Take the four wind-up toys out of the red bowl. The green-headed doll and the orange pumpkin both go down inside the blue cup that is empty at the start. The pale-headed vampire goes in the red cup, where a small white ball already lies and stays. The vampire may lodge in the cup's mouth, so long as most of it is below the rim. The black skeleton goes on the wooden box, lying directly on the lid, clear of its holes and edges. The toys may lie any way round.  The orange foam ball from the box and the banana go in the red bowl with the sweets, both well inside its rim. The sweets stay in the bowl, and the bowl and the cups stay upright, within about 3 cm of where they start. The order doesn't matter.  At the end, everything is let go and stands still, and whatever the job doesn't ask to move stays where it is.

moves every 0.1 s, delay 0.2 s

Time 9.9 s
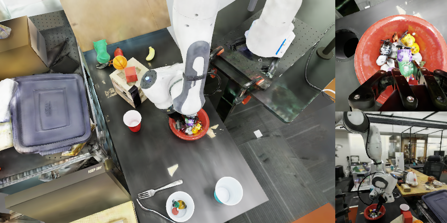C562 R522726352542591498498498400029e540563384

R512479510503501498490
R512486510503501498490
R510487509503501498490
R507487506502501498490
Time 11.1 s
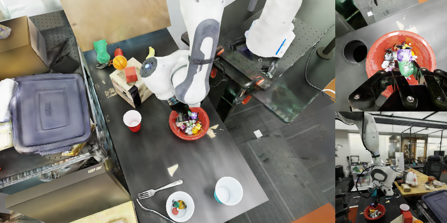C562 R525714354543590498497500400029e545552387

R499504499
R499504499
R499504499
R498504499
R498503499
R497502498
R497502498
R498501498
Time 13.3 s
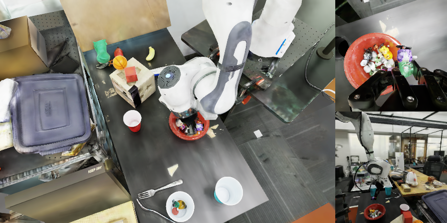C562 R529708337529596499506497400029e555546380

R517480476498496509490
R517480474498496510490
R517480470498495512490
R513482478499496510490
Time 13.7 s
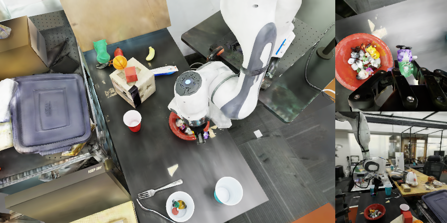C562 R533704327520598498511496401029e562544377

R514482477499496510490
R514482475499496510490
R514482470498495512490
R511484476498496509490
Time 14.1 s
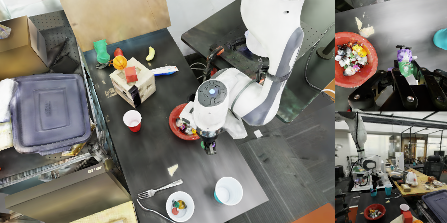C562 R538701316510599497517496401029e569543372

R512485472498496509490
R511486470498496510490
R510486464498496512490
R508489472498497509490
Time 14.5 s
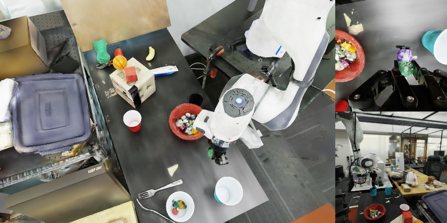C562 R543698307501600496522496403029e578542368

R510492468498496509490
R509496466498496510490
R508497461498495512490
R506500468498496510490
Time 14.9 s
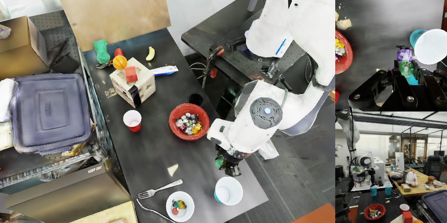C562 R547694298493600494526496404029e586542365

R508504466498496510490
R507507463498496511490
R506508460498495512490
R504521467498496510490
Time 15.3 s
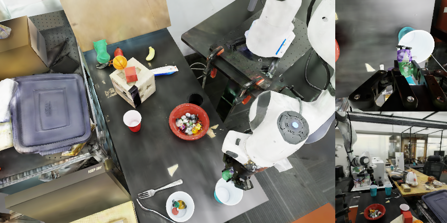C562 R551693286482598491532497405029e596546360

R501532477498497508490
R495541488499499505490
R490541494499499504490
R488535496
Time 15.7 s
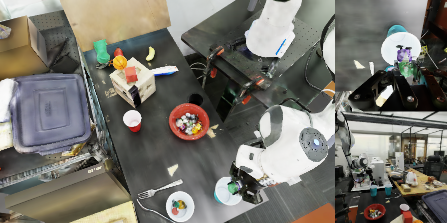C562 R555698277475596489536499407029e603553354

R491527496
R492521496
R494516496
R495510496
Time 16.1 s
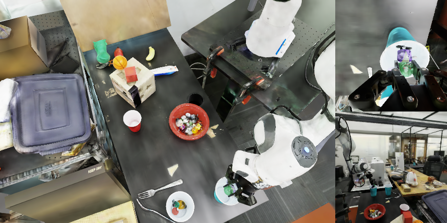C562 R554709277472595489537500407029e605562350

R495509497
R496508497
R496509498
R497511498
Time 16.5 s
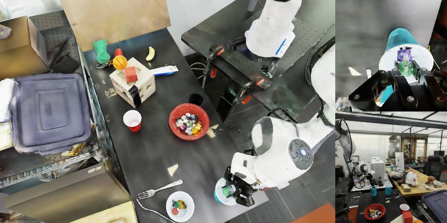C562 R554713277471595489537500407029e605565348

R497509498
R498506499
R498503500
R498501500
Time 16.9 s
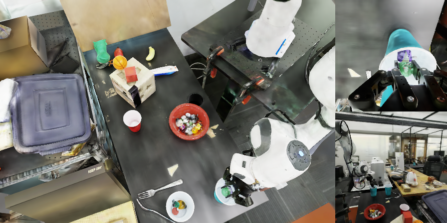C562 R553715277471595489537500407029e605567347

hold
hold
hold
R499500500500501498514
R499500500500501499508
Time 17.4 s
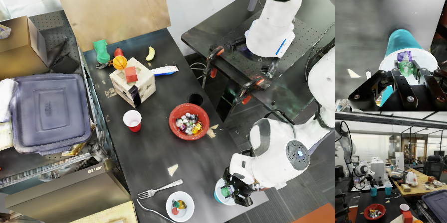C562 R553716277471595488537500407029e605567347

R500499500500501499508
hold
R502499500
hold
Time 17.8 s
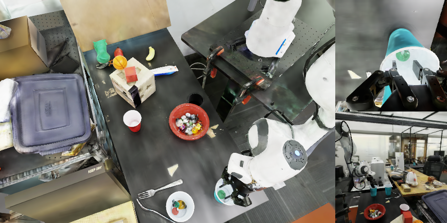C562 R553716277472595488535499406037e603568347

hold
hold
hold
hold
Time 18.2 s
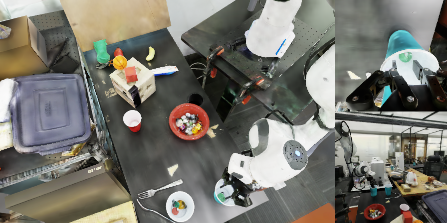C562 R553716277472595488535499406037e603568347

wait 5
R500486501
R500474501
R498455506501499499500
R496440514502498497500
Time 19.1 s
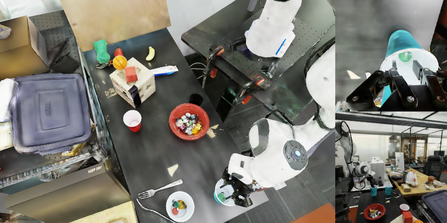C562 R553715277472595488536499407037e603566348

R491451531504496495500
R488466545505495492500
R485484555505494490500
R489495546504495492500
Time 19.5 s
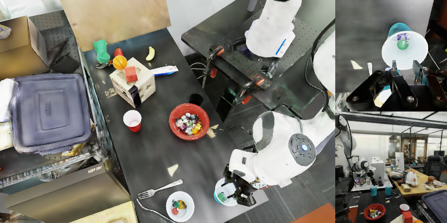C562 R551702278475596489538499407037e601557352

R489501545504495492500
R491504543504495492500
R492506546504494491500
R493504537503495493500
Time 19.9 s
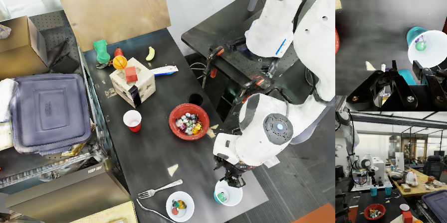C562 R546700291484598493541500409037e590549359

R491505539503495493500
R491506540503494493500
R490509545504494492500
R492507538503495493500
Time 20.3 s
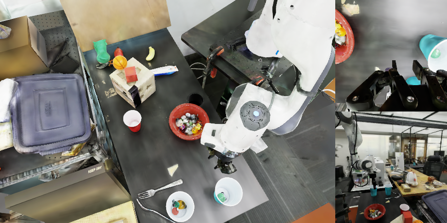C562 R543703302492600495546500411037e580547363

R491508539504495493500
R491510540504495493500
R491512544505494492500
R493510536504495493500
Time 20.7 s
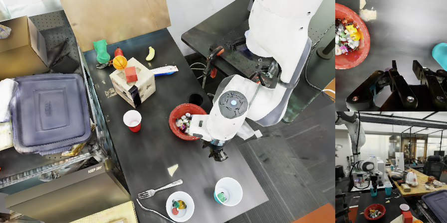C562 R539706313500600499550499413037e571546368

R491512537504495493500
R491515538504495493500
R491519542504494492500
R493519534503496493500
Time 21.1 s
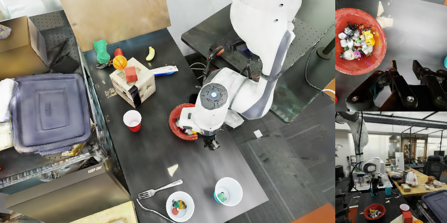C562 R536708324508600503554498416037e563546373

R493522532503496493500
R495524528503496494500
R496524525504496494500
R496523521503497495500
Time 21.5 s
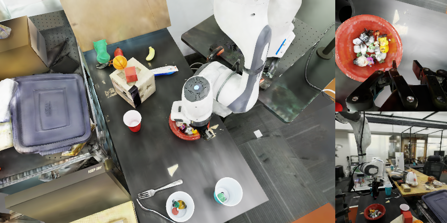C562 R533711335515599506558496418037e556548377

R496521517503497496500
R496518511502498497500
R497518508502498498500
R498517506502498498500
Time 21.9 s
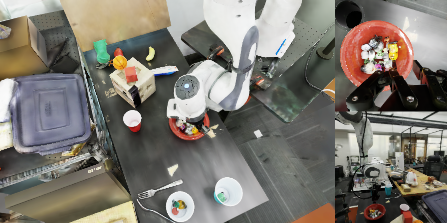C562 R532715342520597509560495420037e552550379

R499518506502498498500
R499518506
R499518506502499498500
R498518507
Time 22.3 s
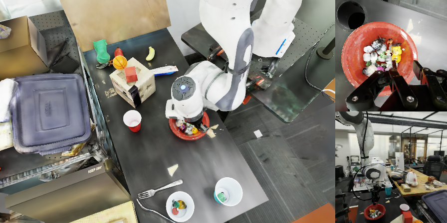C562 R532718344522597511561495421037e550552379

R498516505
R498513503
R498511502
R499510501
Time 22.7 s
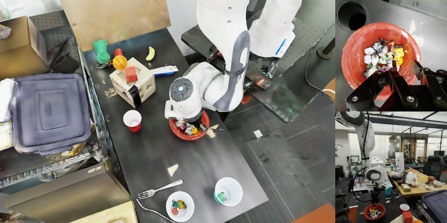C562 R532720345524596512562494422037e549554379

R499509501
R499509502
R499509502
R499507501
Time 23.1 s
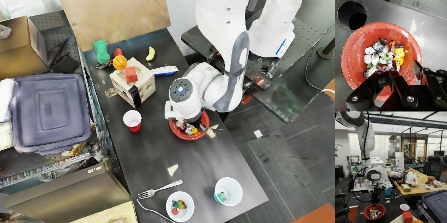C562 R532721345524596512562494422037e549555379

R499504500
hold
hold
R500498499
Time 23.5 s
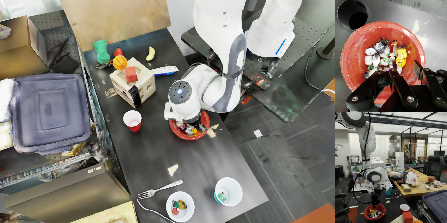C562 R532723346524596513562494422037e547556379

R501498499
hold
hold
hold
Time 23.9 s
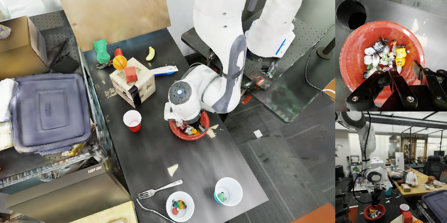C562 R532723346524596512562495422037e547557379

hold
hold
hold
hold
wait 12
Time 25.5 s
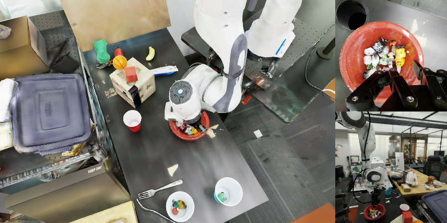C562 R532722346524596512562495422037e547556379

R500511501
R501522502
R502529502
R503534503
R502535503
R501533501
R500531500
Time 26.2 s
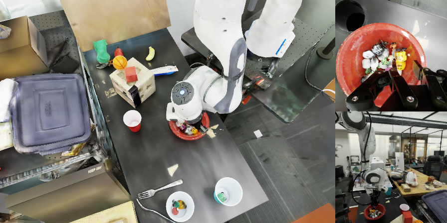C562 R534726347524596512562495422037e546559378

R499529500
R498523499
R498517499
R498513498
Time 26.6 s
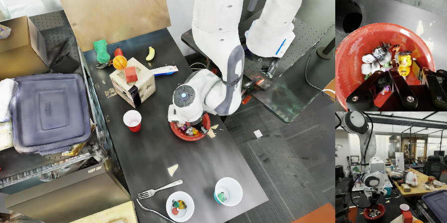C562 R535732348524596512562495421037e545563376

R498512498
R498512498
R498512498
R498512497500499500463
R498512497500499500463
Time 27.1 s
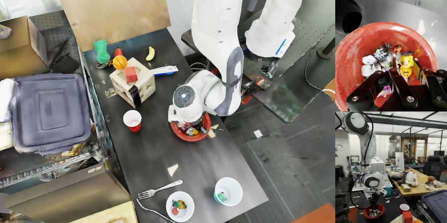C562 R535733348524596512561495421037e545564376

R498511498500499500466
R498509499500500500475
R498509499500500499475
R498509499500500499475
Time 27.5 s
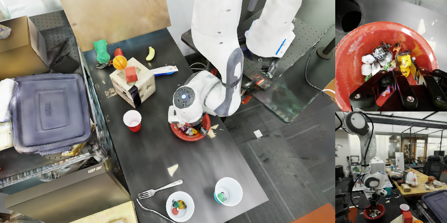C562 R535733348524596512562495422026e545565375

R498509499
R498509499
R498509499
R498509499
R498500499
R498491499
R498476499
R499461499
R500446500
R503435502
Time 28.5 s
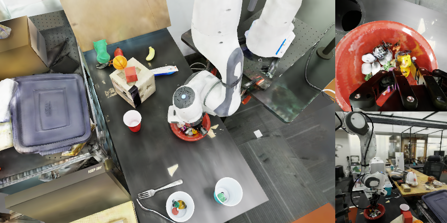C562 R534732347523597512562495422026e545563376

R505445505
R507460507
R508476508
R509487508501502497490
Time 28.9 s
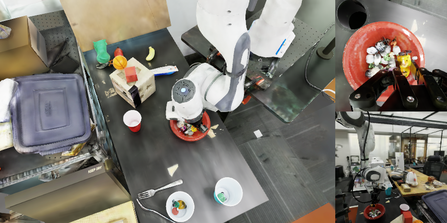C562 R533720345522597512563495423026e549554379

R508492507501502497490
R506493504
R502494502
R501495500
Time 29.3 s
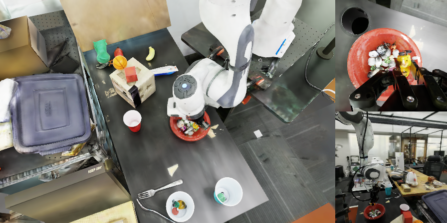C562 R534717347523596513563495422026e550551381

R500497499
hold
hold
hold
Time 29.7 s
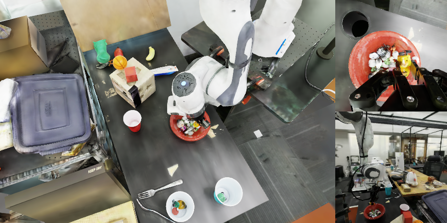C562 R535715348525596512561495421026e550549382

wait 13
R500494495500503503490
R501486490500507506490
R505477477499513511490
R509469465499518515490
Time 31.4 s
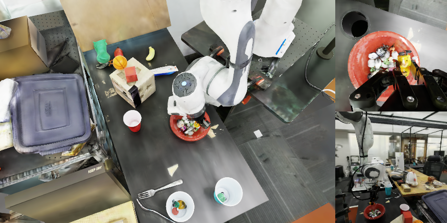C562 R535715347524596512561495421026e552549381

R513466459498521516490
R516466457498522517490
R513472467498518514490
R511475468499518513490
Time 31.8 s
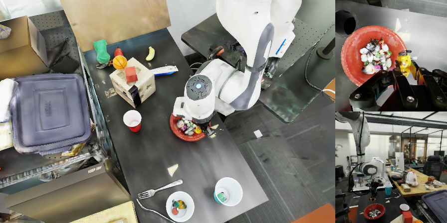C562 R537710337514599509549501413026e560546376

R509478468498519513490
R506481472498518512490
R508482467498518513490
R509483462498519513490
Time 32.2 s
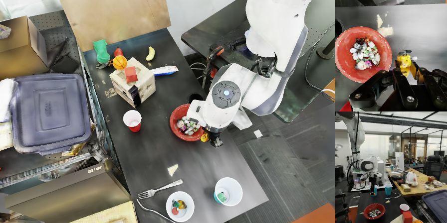C562 R541704326503600507534506406026e573542371

R506485466498517512490
R508486462498518512490
R508488461498519513490
R505492466499517511490
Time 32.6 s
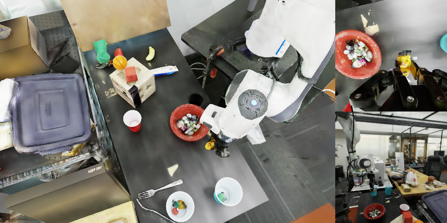C562 R544700316491599506518508402026e585541366

R506495463499517512490
R506497460500519513490
R502499465500517512490
R504499461500517513490
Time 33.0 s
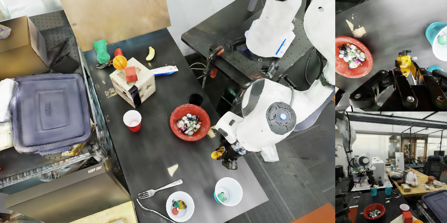C562 R547695305482598506502507400026e597543362

R504500458500519514490
R502501463500517513490
R503504459499517514490
R503507457499518515490
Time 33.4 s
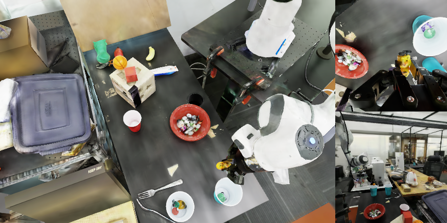C562 R550693294472596510485506401026e608548358

R501508463499517513490
R500518467499515512490
R498527472499515511490
R495537481500511509490
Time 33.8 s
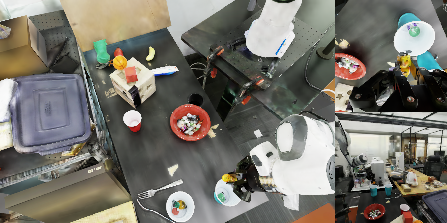C562 R553693284463592514470502405026e616556354

R492540487500508506490
R492538492500505504490
R493533495500504503490
R495527495500503501490
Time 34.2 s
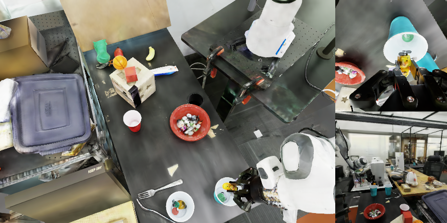C562 R554700279458589517463500407026e620566350

R496523495
R497518495499503499490
R498516496498503499490
R498515496498503499490
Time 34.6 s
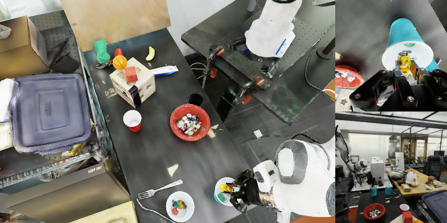C562 R553708279456588518462500408026e621573347

R499516497498503499490
R499517496498503499490
R499516496498502499490
R499513497498502499490
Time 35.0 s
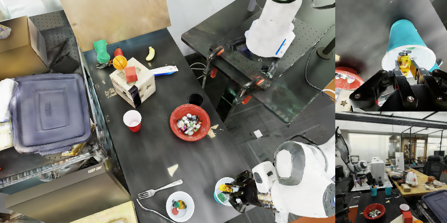C562 R553711280456588519462501408026e621575347

R499510498497502499490
R499508497497503499490
R499507497497503498490
R499507498498503498490
